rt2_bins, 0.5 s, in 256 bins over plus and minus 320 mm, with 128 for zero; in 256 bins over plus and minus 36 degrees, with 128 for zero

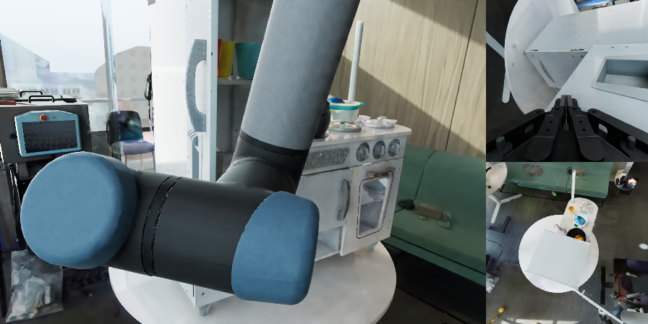R 502 159 400, 41 -76 -50, 24 -44 87, 1. Camera 175 471 638, 59 -76 -28, -78 -62 3

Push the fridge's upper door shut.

0 125 117 128 128 128 126 255
